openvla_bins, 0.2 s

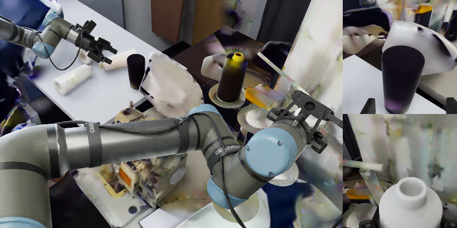R 332 23 737, 57 -15 81, 71 58 -40, 62. L -259 -256 1336, 85 46 25, -13 65 -75, 87. Camera 1014, 5 -67 -74

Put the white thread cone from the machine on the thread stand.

130 129 128 128 129 129 66 127 127 138 139 141 130 254
